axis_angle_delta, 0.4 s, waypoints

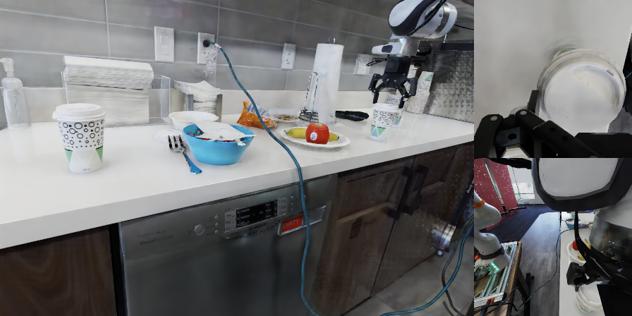R 443 -371 123, 0 0 -100, -97 26 0, 89. Camera 254 735 247, 56 -75 -35, -78 -62 9

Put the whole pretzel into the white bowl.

position: -0.1 0.0 4.6; rotation: 0.20 0.15 -0.97 0.2
